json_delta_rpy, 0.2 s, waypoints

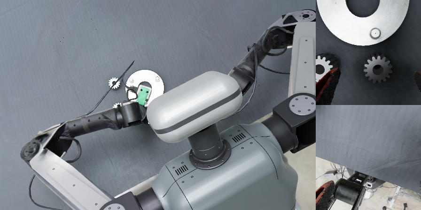R 152 -142 115, -6 27 -96, 19 -94 -28, 92. L 287 56 62, 18 -19 -96, -75 -66 -1, 81. Camera 19 142 1368, 20 -11 -97, -50 -87 0

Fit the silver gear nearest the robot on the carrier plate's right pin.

{"left": {"position": {"x": -2.0, "y": -1.6, "z": -8.3}, "rotation": {"roll": 0.1, "pitch": 0.4, "yaw": 0.0}, "grip": 0.75}}
